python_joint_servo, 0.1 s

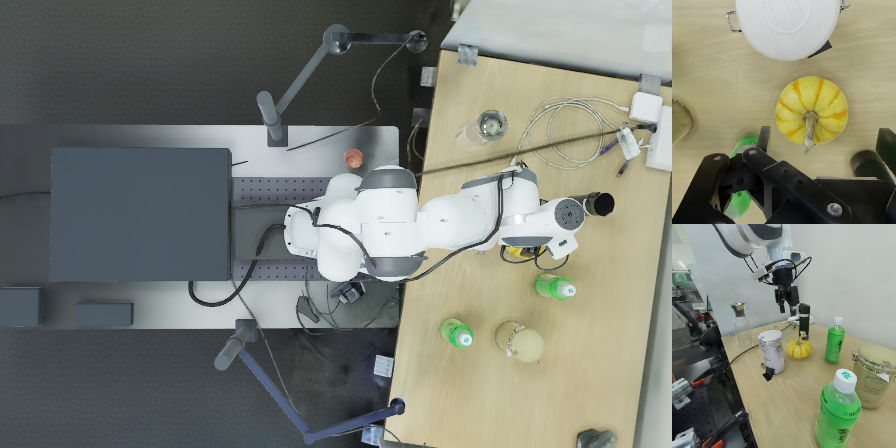R joints -8 -1 9 -139 -8 140 20, 494 -9 223, 3 -10 -99, 26 96 -9, 88. Camera -67 -12 2013, 3 1 -100, 100 0 3
arm.servo_j([-0.140, -0.025, 0.154, -2.418, -0.134, 2.442, 0.352])
arm.gripper.move(0.088)

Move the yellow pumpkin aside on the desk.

arm.servo_j([-0.178, 0.208, 0.135, -2.232, -0.036, 2.460, 0.270])
